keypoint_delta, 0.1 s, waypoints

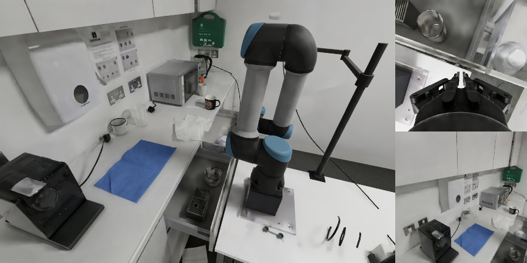R 273 752 874, -17 99 1, -1 -1 100, 10. Camera 707, 0 58 82, 100 0 0

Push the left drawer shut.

R492519501501500501502501492
